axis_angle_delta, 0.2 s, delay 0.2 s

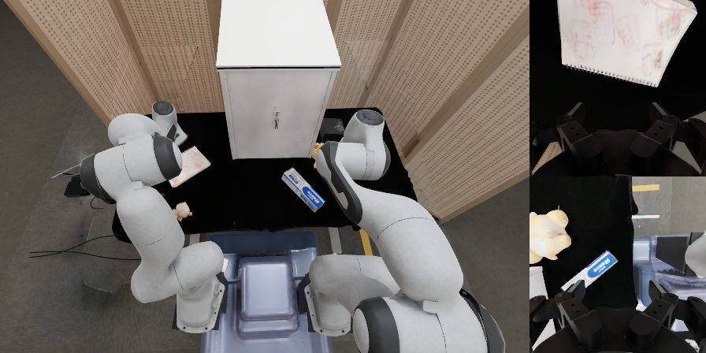R 332 -249 298, 0 0 -100, -100 0 0, 85. L 605 465 119, 21 25 -95, -81 59 -2, 85. Camera -146 19 1122, 51 -1 -86, 2 -100 2

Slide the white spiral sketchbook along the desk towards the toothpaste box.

left position: 4.6 1.4 -5.1; rotation: 0.17 0.02 -0.99 9.8; gripper: 8.5
